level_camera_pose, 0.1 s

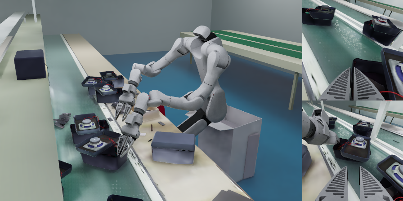R -189 709 1625, -27 59 -76, -96 -8 27, 34. L -160 789 1338, -36 65 -67, -92 -14 35, 6. Camera 869, 0 34 94, 100 0 0
R453677656473559424404492527034 L460697585464565433408486535006

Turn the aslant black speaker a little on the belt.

R453677656473559424404492528036 L460697587472565430404484524000
